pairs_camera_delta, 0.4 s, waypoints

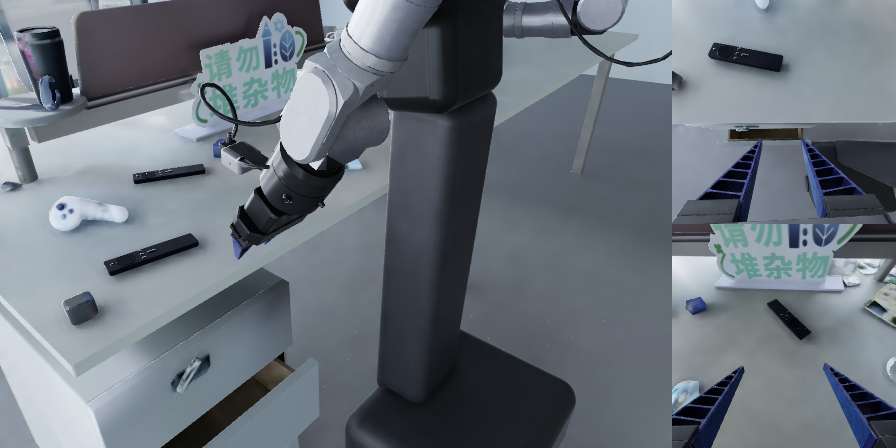R 95 -333 1290, -71 28 65, 52 -42 74, 103. L -128 33 794, -48 47 74, 64 -39 66, 53. Camera 754, 0 -86 -51

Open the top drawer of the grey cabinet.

L: position x=+20 y=+31 z=-12 rotation rx=-0.7 ry=+0.8 rz=-1.3 grip=+1
